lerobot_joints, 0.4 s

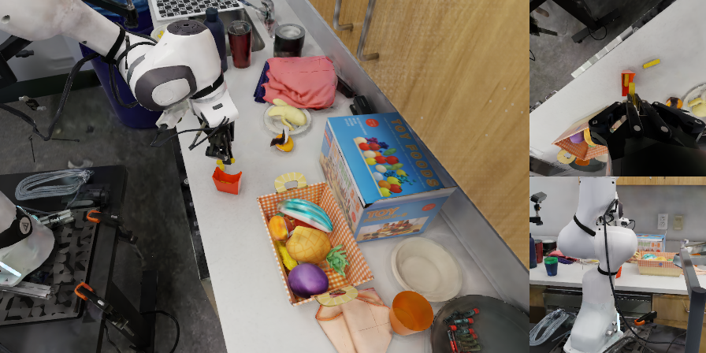R joints 14 6 1 -136 -11 148 47, 517 128 131, 13 -5 -99, 39 92 0, 12. Camera 539 -469 800, 8 62 -78, 99 -12 0
{"j1.pos": 13.5, "j2.pos": 6.3, "j3.pos": 1.2, "j4.pos": -136.0, "j5.pos": -10.8, "j6.pos": 147.9, "j7.pos": 46.9, "grip.pos": 13}

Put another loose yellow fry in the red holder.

{"j1.pos": 13.0, "j2.pos": 9.5, "j3.pos": 0.9, "j4.pos": -137.8, "j5.pos": -12.0, "j6.pos": 153.0, "j7.pos": 45.5, "grip.pos": 0}
